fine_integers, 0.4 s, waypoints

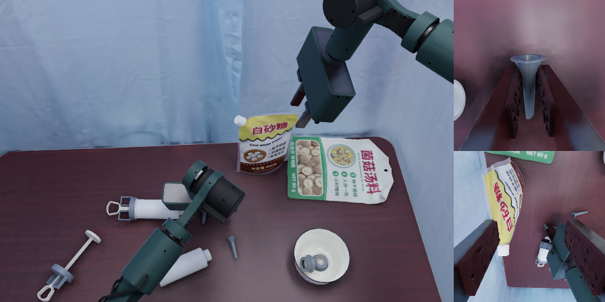R 574 -128 275, -1 24 -97, -100 -6 -1, 44. L 493 67 21, 22 -2 -98, -8 -100 0, 11. Camera 88 32 918, 53 -2 -85, -4 -100 0
57396,-12773,27472,-21512,20284,2610,4398,49252,6742,2100,31109,-1233,3396,1098

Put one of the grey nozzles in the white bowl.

57400,-12777,27477,-21513,20284,2608,4468,45653,883,9228,29091,-8110,4444,0
